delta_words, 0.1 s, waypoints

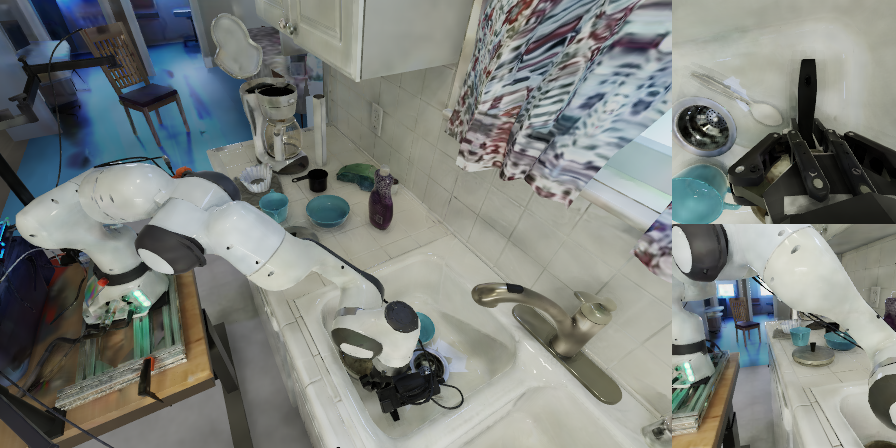R 128 897 327, 0 100 -2, -95 -1 -32, 22. Camera 739, 0 68 73, 100 0 0

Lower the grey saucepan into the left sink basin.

R right 2 up 4 away 1 tipaway 1 close 22
